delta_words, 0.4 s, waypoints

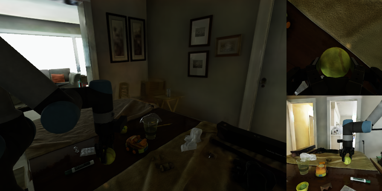R -153 379 486, -1 100 0, -15 0 -99, 61. Camera 477, 0 26 96, 100 2 0

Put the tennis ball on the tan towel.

R right 87 down 13 near 81 tipaway 0 close 40
